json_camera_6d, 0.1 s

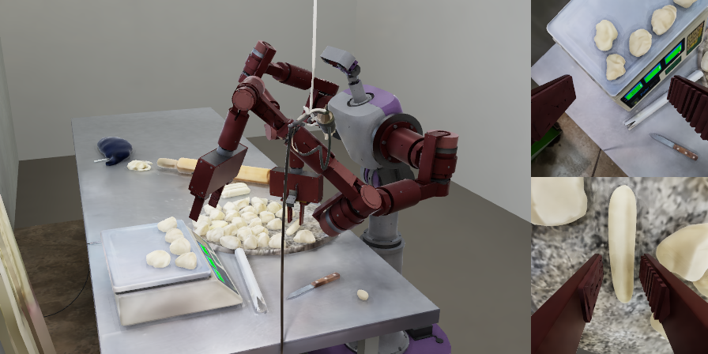R 95 134 1889, 0 94 34, -90 -15 41, 30. L -146 74 1429, -34 82 47, 42 -31 85, 80. Camera 827, 0 -94 -34
{"right": {"position": [0.095, 0.134, 1.889], "rotation": [-0.433, 0.304, -0.848, -0.901, -0.146, 0.408], "gripper": 0.030}, "left": {"position": [-0.146, 0.074, 1.429], "rotation": [-0.842, -0.484, 0.238, 0.420, -0.311, 0.853], "gripper": 0.080}}

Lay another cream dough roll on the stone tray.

{"right": {"position": [0.095, 0.123, 1.884], "rotation": [-0.433, 0.304, -0.849, -0.901, -0.145, 0.408], "gripper": 0.031}, "left": {"position": [-0.149, 0.074, 1.429], "rotation": [-0.845, -0.482, 0.232, 0.414, -0.315, 0.854], "gripper": 0.080}}
